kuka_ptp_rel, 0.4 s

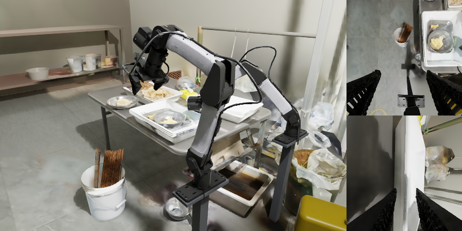R joints 39 134 98 -60 64 19, 419 -160 65, 52 -73 -44, 9 -47 88, 41. L joints 13 77 100 -83 5 12, 279 360 315, 50 3 -87, 0 -100 -3, 94. Camera -523 845 614, 72 -56 -40, -61 -79 0

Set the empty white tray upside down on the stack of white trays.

R: PTP_REL {A1 0.06, A2 -0.20, A3 -0.53, A4 0.62, A5 0.23, A6 -0.20}
R: GRIP(40.0)
